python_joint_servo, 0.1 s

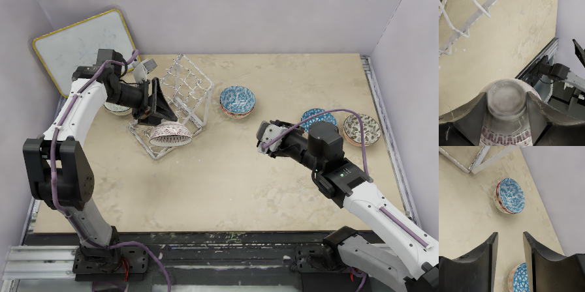R joints 29 53 38 -2 -13 -48, 291 -123 233, 69 66 -30, 65 -39 66, 30. L joints -4 101 88 -59 52 -8, 338 149 209, 14 -79 -59, -15 -61 78, 48. Camera -165 15 963, 48 -1 -87, 0 -100 1
right.servo_j([0.503, 0.924, 0.656, -0.031, -0.235, -0.833])
right.gripper.move(0.030)
left.servo_j([-0.065, 1.755, 1.538, -1.021, 0.900, -0.146])
left.gripper.move(0.048)

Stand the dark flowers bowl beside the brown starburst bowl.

right.servo_j([0.352, 0.946, 0.721, -0.256, -0.329, -0.883])
right.gripper.move(0.031)
left.servo_j([-0.048, 1.745, 1.567, -1.038, 0.810, 0.012])
left.gripper.move(0.005)
